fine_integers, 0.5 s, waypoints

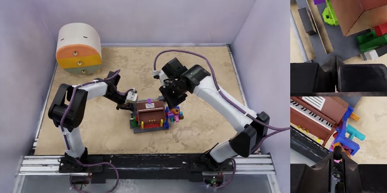R 215 -109 208, 17 25 -95, 62 -78 -10, 16. L 279 71 41, -20 -79 -58, -97 23 3, 0. Camera -162 13 966, 49 -1 -87, -1 -100 0
21497,-10870,20823,-27739,-9510,-3649,1557,27859,7114,4055,14357,-17799,7073,0

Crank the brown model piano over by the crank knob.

23291,-11684,20423,-28354,-9525,-4336,0,27273,8739,1640,15290,-18048,6032,0
